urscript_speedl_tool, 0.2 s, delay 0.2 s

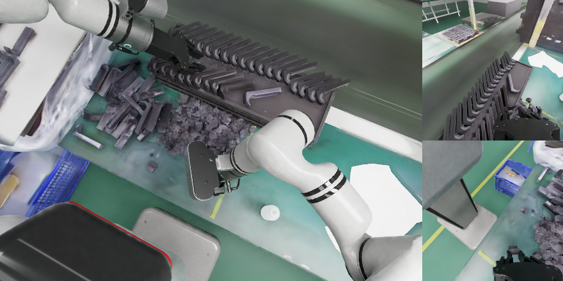R -10 655 83, -34 94 -6, -18 0 98, 19. L -31 516 320, 66 74 10, 15 0 -99, 27. Camera 763, 0 96 26, 100 0 0

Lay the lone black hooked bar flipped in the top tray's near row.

speedl(in_tool([-0.026, 0.070, -0.091, -0.23, 0.01, 0.68]), a=5) # right
rq_move(255) # right
speedl(in_tool([0.000, 0.000, 0.000, 0.00, 0.00, 0.00]), a=5) # left
rq_move(145) # left
